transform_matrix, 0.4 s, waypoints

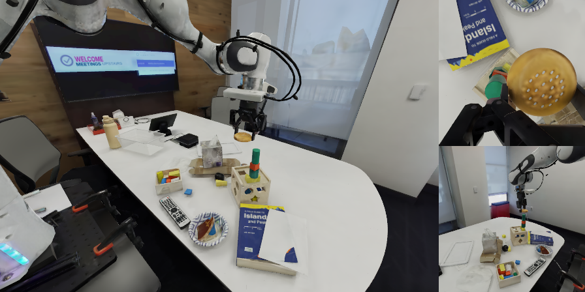R 650 -216 338, -16 1 -99, -11 99 3, 70. Camera 114 -529 591, 70 57 -43, 63 -77 -1
matrix: -0.981 -0.108 -0.159 0.650 -0.112 0.994 0.014 -0.216 0.157 0.031 -0.987 0.338; gripper: 0.070

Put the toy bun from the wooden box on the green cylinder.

matrix: -0.979 -0.119 -0.165 0.682 -0.117 0.993 -0.021 -0.261 0.166 -0.001 -0.986 0.323; gripper: 0.030
